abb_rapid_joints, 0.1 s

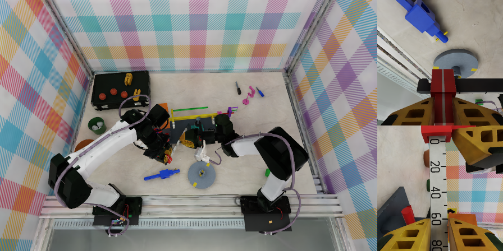R joints 35 99 36 47 -56 -99, 237 32 142, -4 99 -16, 6 16 99, 15. L joints -40 80 69 -72 22 -104, 156 93 164, -16 -36 -92, 89 -46 2, 14. Camera -163 1 960, 50 1 -87, -1 -100 -1
T_ROB_R: MoveAbsJ [35.0,98.6,35.5,47.4,-56.4,-99.4], vmax, fine, tool0;
T_ROB_R: g_MoveTo 14.9;
T_ROB_L: MoveAbsJ [-40.2,80.0,69.3,-72.2,21.8,-103.9], vmax, fine, tool0;
T_ROB_L: g_MoveTo 13.9;

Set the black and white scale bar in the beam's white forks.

T_ROB_R: g_MoveTo 0.0;
T_ROB_L: MoveAbsJ [-39.4,82.8,72.0,-72.3,22.6,-103.2], vmax, fine, tool0;
T_ROB_L: g_MoveTo 12.1;
